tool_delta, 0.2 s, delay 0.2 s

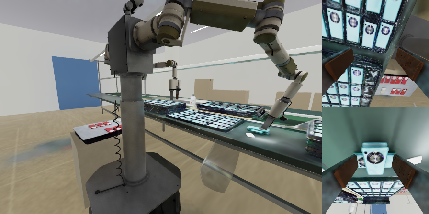R 626 243 704, -22 94 27, -78 0 -63, 67. L 125 123 1129, 0 100 -1, -59 0 -81, 84. Camera 283, 0 18 98, 100 0 0

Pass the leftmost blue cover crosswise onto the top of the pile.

R497500488500500500499 L500500500500500500499
